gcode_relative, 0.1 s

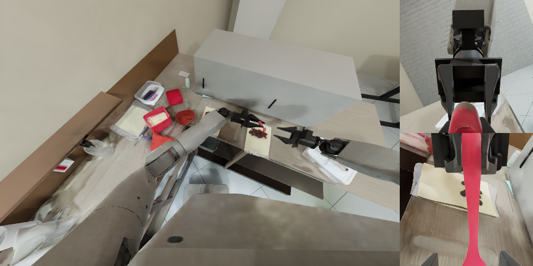R 422 -339 211, 47 85 -24, 85 -36 39, 39. L 451 -250 239, -47 -85 23, -84 36 -41, 18. Base. Camera 161 63 741, 43 1 -90, 1 -100 -1

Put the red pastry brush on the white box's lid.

T1 G91 G1 X0.0 Y0.0 Z0.0 A0.0 B0.0 C0.0 S40.0
T2 G91 G1 X0.0 Y0.0 Z0.0 A0.0 B0.0 C0.0 S0.3
